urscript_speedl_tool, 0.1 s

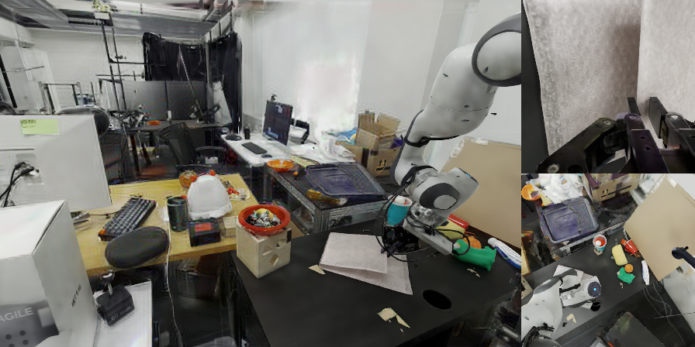R 440 551 721, -41 89 19, -81 -45 37, 14. Camera 618, 0 35 94, 100 -1 0

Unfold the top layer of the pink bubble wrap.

speedl(in_tool([-0.007, 0.000, -0.006, 0.00, 0.00, 0.00]), a=5)
rq_move(255)
